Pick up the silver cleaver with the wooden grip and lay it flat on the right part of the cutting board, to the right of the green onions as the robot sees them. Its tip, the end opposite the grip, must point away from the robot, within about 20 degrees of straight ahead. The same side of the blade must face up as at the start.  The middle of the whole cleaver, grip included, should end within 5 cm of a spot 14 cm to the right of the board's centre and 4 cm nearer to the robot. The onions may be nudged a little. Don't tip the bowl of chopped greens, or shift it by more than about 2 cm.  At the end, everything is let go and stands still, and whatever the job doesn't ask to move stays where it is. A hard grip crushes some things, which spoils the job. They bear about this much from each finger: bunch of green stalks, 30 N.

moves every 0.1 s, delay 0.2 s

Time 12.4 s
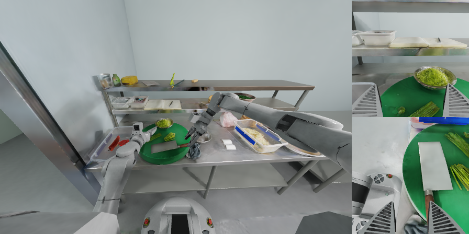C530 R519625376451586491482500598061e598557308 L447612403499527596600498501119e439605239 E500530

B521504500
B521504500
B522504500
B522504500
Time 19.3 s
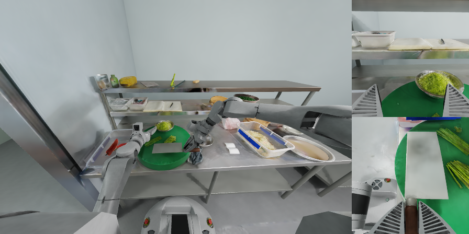C530 R518630362450586503504499600023e615548298 L447612403499527596600498501119e439605239 E500530

R528503465499526499490
R526504468499527499490
R522504475499528499490
R518503480499529499490
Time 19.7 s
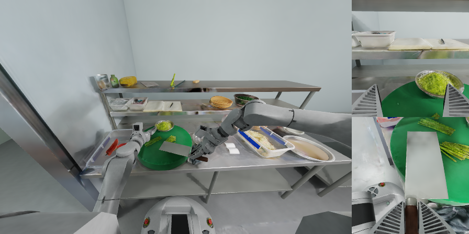C530 R526629350453586521540499592023e626547284 L447612403499527596600498501119e439605239 E500530

R512502491500530499490
R505501498500532500490
R499501505500532500490
R493501510500531500490e485524517
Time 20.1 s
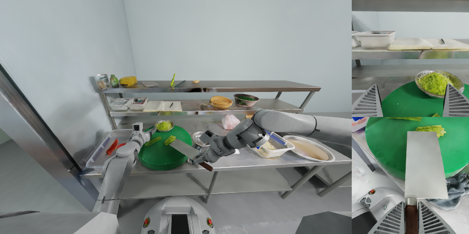C530 R532629347468587539576499565023e628549279 L447612403499527596600498501119e439605239 E500530

R484500516500527501490e484488538
R477502517500523502490
R478488540504524500490e460397585
R483481559507528498490e442396591
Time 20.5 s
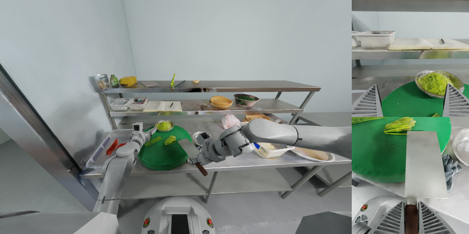C530 R524634345478589540591505540023e620544291 L447612403499527596600498501119e439605239 E500530

R490482570508528495490e430408584
R492481576510525493490e425429567
R482484567509518496490e433462545
R474495545505511499490
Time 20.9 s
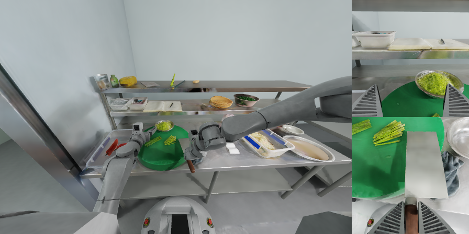C530 R519632361493588547599501512023e606528310 L447612403499527596600498501119e439605239 E500530

R476507531501508500490
R480515526500508500490e461506514
R485520520500507499490e464504511
R486518519502504500490
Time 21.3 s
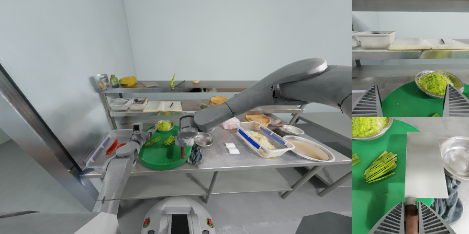C530 R511633376501587549600500497023e588523321 L447612403499527596600498501119e439605239 E500530

R492518510
R498518502e486500503
R499513501e486493502
R497506504
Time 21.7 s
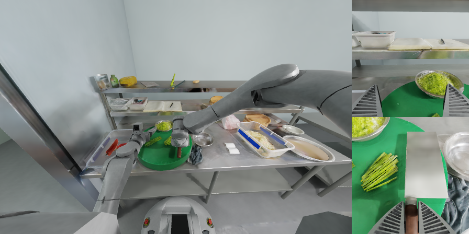C530 R508641380503587549600500493023e579525323 L447612403499527596600498501119e439605239 E500530

R498504504
R500506502
R500505501e493497501
R499503502e492495501
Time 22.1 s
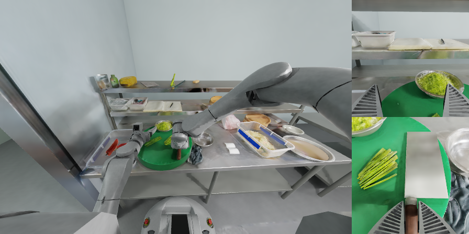C530 R507644380503587550600500493023e576524324 L447612403499527596600498501119e439605239 E500530

R498499503
R499499503
R501499502
R501499502
